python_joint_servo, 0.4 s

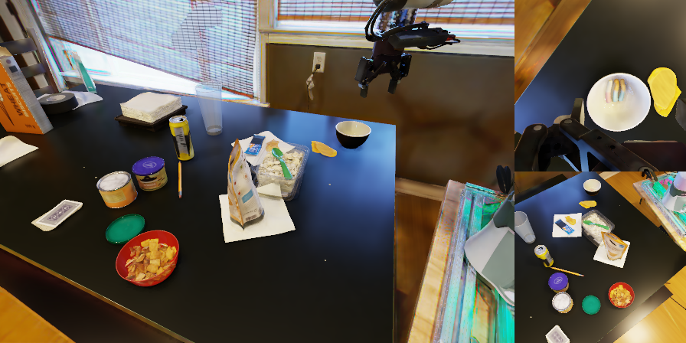R joints -55 -5 16 -141 3 136 -2, 361 -295 203, 0 0 -100, 63 78 0, 88. Camera 213 501 479, 48 -65 -59, -82 -58 -3
arm.servo_j([-0.966, -0.092, 0.279, -2.462, 0.044, 2.370, -0.036])
arm.gripper.move(0.088)

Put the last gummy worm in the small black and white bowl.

arm.servo_j([-0.966, -0.087, 0.279, -2.456, 0.043, 2.369, -0.035])
